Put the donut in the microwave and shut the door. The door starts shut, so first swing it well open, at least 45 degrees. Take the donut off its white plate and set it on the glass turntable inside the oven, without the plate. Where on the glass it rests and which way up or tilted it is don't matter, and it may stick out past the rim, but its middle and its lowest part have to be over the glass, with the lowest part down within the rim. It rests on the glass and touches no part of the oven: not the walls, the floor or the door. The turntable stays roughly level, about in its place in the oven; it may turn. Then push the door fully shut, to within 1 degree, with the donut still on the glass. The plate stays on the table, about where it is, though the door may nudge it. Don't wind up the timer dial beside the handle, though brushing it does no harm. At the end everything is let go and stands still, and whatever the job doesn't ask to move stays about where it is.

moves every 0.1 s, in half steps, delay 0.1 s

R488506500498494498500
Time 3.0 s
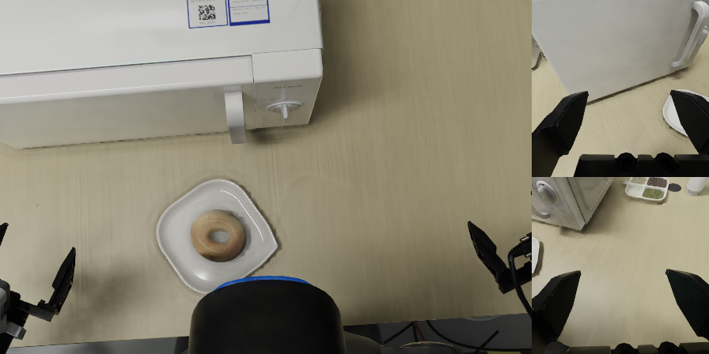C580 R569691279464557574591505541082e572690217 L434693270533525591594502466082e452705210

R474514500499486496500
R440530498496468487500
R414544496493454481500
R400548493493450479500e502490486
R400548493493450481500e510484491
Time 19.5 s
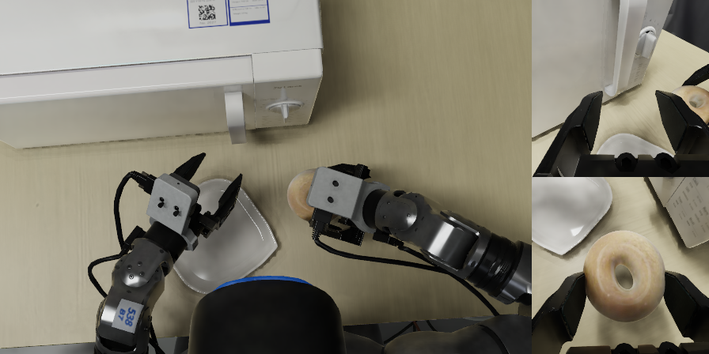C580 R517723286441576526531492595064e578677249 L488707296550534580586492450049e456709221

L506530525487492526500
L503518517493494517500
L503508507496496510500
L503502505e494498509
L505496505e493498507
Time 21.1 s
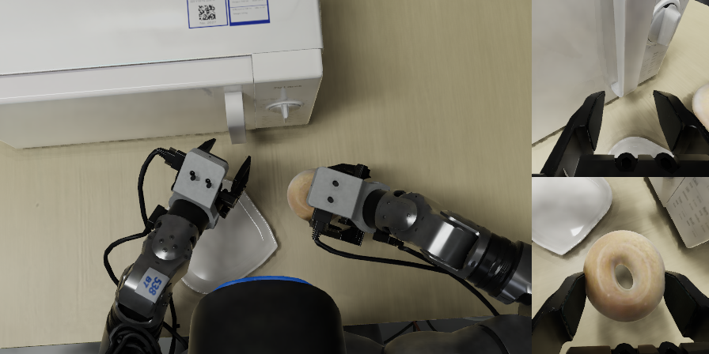C580 R517723286441576526531492595064e578677249 L489711300541545579589501453047e457710232

L515516531
L515518533
L510514526
L507510517
L503506509502498502460
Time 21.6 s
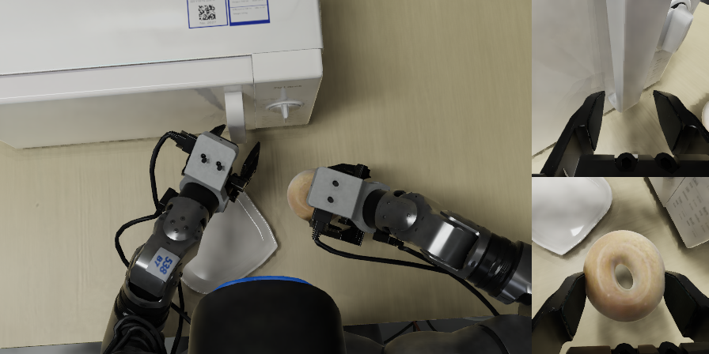C580 R517723286441576526531492595064e578677249 L492714305542545579588501453047e458710236

L499504506502498502460
L497500504502498500467
L500500502500500500477
L500500502500500500477
L500502502500500500477
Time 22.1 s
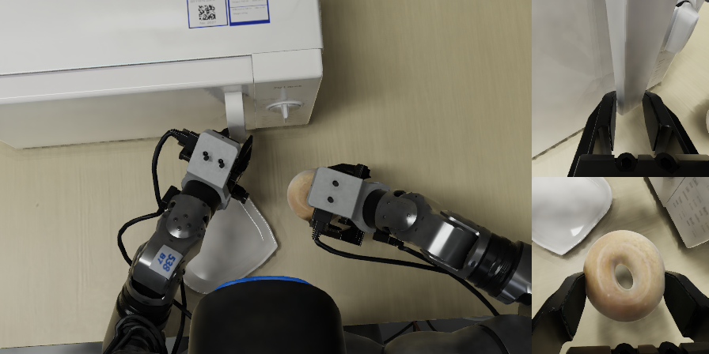C580 R517723286441576526531492595064e578677249 L492714306541545579589502454023e458710236

L499502496
L498502488500504500490
L497502469500510500490
L497502455500516500490
L493502436500522500490
L489502421500528500490
L481502410500532500490
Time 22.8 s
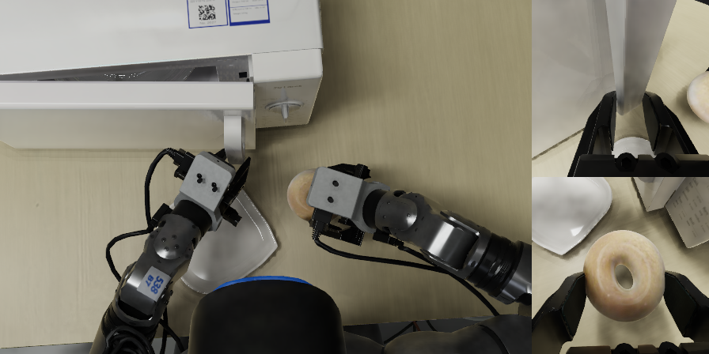C580 R517723286441576526531492595064e578677249 L491715297549544575583502444023e452708228

L475502405498534500490
L471502408498534500490
L468502412498532500490
L468502424500528498490
L467504434500526500490e475428441
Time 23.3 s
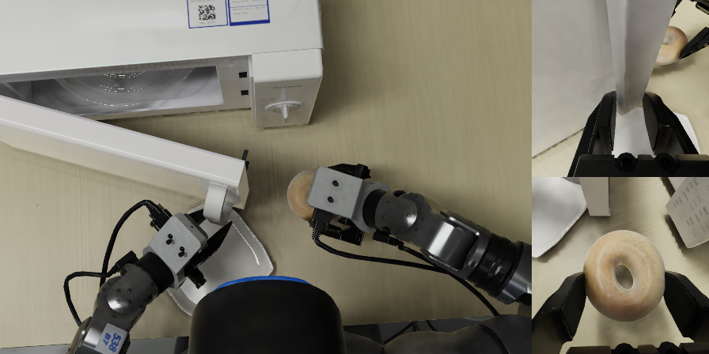C580 R517723286441576526531492595064e578677249 L486715277566544560567502425023e440696208

L470504446500522500490e482440461
L473504455498520500490
L481504468498512500490
L486504477498508502490
L490504488
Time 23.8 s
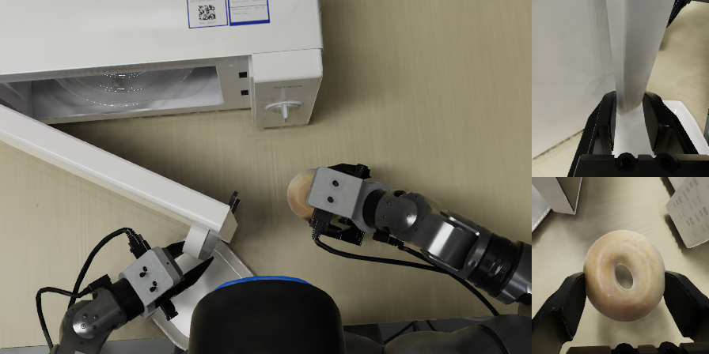C580 R517723286441576526531492595064e578677249 L481715267575543551555502417023e437686200

L493504493
L495504495
L495504495
L495504495
L495504495
